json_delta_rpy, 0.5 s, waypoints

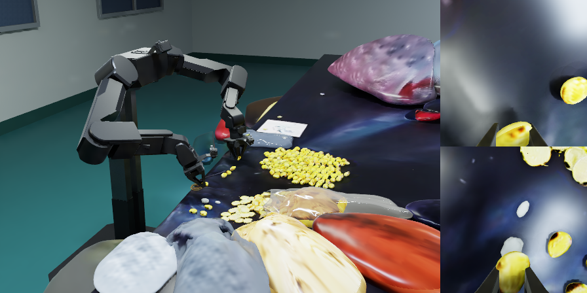R 355 -231 80, 39 21 -90, 47 -88 -1, 16. L 366 153 42, 11 -6 -99, -54 -84 -1, 20. Camera 951 -1663 790, -32 88 -34, 94 35 0

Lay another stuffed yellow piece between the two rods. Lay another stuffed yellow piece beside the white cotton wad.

{"right": {"position": {"x": -8.0, "y": -35.9, "z": -44.5}, "rotation": {"roll": -1.2, "pitch": 1.7, "yaw": -2.4}, "grip": 0.11}, "left": {"position": {"x": -12.3, "y": -6.0, "z": -20.9}, "rotation": {"roll": -0.3, "pitch": 0.3, "yaw": -1.5}, "grip": 0.15}}
